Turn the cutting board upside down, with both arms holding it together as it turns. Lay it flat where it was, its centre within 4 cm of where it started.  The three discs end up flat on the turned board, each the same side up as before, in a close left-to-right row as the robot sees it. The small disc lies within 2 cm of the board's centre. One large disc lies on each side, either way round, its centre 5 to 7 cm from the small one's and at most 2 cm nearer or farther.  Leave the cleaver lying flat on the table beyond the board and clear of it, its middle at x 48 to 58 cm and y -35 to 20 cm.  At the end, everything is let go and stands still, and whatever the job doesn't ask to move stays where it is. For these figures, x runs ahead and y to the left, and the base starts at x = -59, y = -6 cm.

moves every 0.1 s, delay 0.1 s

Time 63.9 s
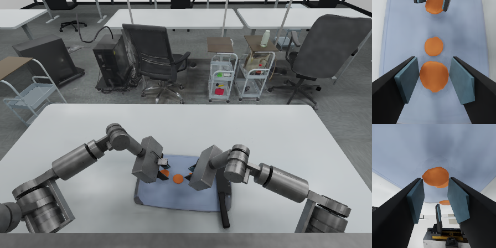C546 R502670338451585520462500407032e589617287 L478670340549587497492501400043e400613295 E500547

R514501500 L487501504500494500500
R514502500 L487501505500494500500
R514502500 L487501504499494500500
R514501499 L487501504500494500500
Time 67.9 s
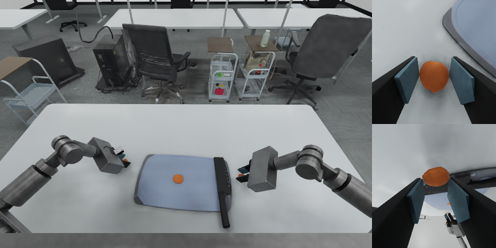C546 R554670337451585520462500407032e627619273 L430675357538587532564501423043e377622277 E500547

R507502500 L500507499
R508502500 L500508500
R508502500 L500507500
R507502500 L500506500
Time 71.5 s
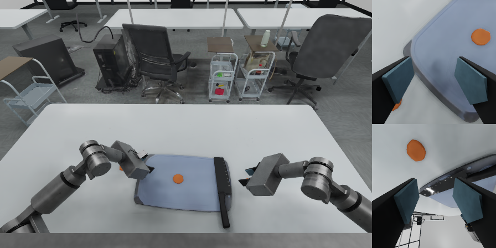C546 R556666333463586534433500426048e623625264 L459668349538587533564501424058e396627277 E500547

R492500495499507500506 L509499497
R491499494499510500506 L512499496
R489500493499511500500e476512490 L514499495
R492500495500507500500e481510491 L509499497
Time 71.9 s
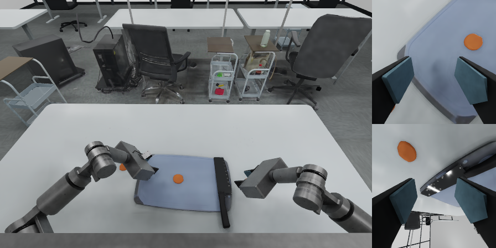C546 R553665331467587537425500434054e618628262 L463667347538587533564501424058e399627277 E500547

R492500495500507500500 L508499497
R491500494499510500500 L512499496
R489499493499511500500 L514499496
R492500495499507500500 L509500497
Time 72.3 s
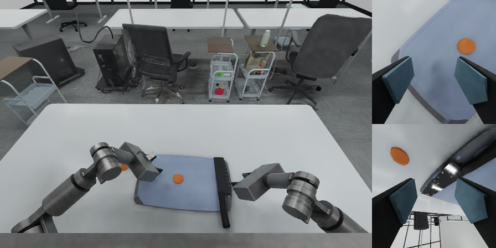C546 R550665329473587541416500446054e609631259 L467667346538586533564501424058e402628277 E500547

R492500495499507500500 L509500497
R491499494500511500500 L512499496
R488500492499511500500e471506489 L514498495
R492500495499506500500e478504492 L509499497
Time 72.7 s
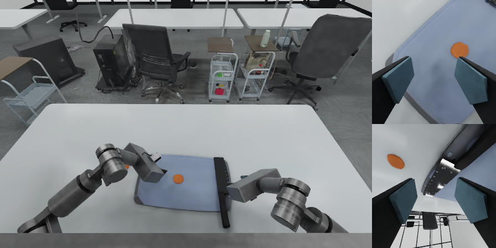C546 R546664326481588544408500460054e600633257 L473666344538587533564501424058e405628277 E500547

R491499495499507500505 L509500497500500500505e501499504
R492500494499511499505 L512499496500500500505e503499504
R489499494500510500500 L513498496
R492500496500507500500 L508499498
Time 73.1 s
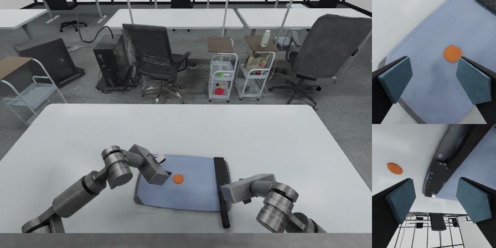C546 R543664324487588546404500473058e591634254 L477666342538587533564501424063e408627278 E500547

R493500495499507500500 L508500497
R493500494499509500500 L510500496
R491500494499508500500 L511499496
R492500495499507500500e493498506 L510499497
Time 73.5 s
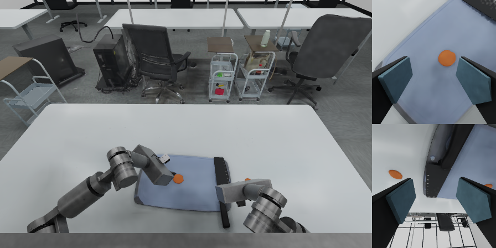C546 R540664322493589546401500485058e585634253 L481665341538586533564501424063e411627278 E500547

R495500497500505500500e501499509 L506500498
R497500499501504499500 L506500498
R496500497500505499500 L507500498
R494500496499505500500 L507500498
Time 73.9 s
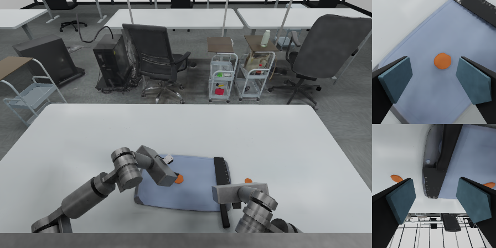C546 R538663320497589546400500492058e583633255 L484665341538586533564501424063e413627278 E500547

R495500498500503500500e500499508 L504500498
R497501498500502500500e504499510 L504500498
R498501499500502500500 L505500499
R497501499500503500500 L505500498
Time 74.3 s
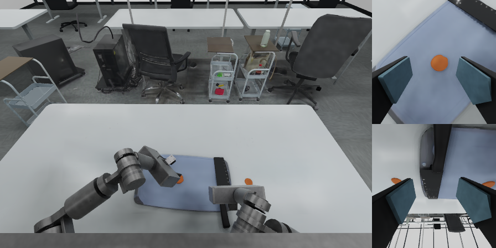C546 R536664319499589546400500498058e581632257 L486664340538586533564501423063e415627278 E500547

R497501498 L505500498
R497501498e504499508 L504501499
R498502499e507499511 L503502499
R500502500 L503502499
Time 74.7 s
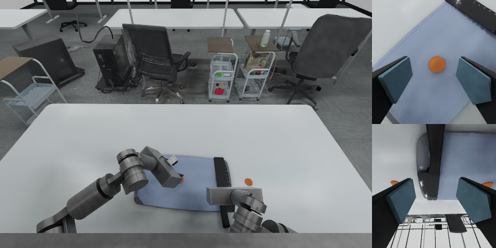C546 R535664318500589546400500499058e581632258 L488665339538587533564501424063e416627277 E500547

R499502499 L502502499
R499502499 L502502499
R499502499 L502502499
R499502499e505498509 L502502499
